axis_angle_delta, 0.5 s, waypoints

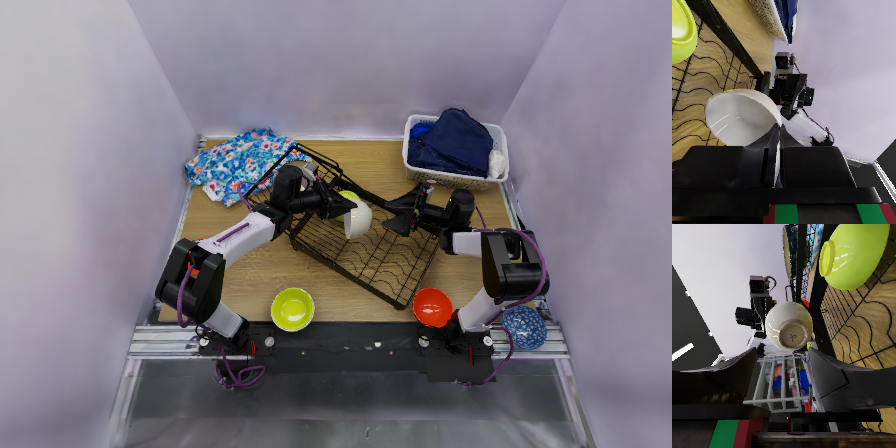R 312 -116 177, 34 94 -4, -11 0 -99, 82. L 315 -12 216, 37 -89 -28, 16 -24 96, 5. Camera -162 36 949, 49 -1 -87, 0 -100 1

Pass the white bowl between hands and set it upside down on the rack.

right position: -0.1 0.1 1.8; rotation: 0.00 -0.96 0.30 4.6; gripper: 8.4
left position: -0.5 -0.3 3.0; rotation: -0.68 -0.63 -0.36 6.6; gripper: 0.0
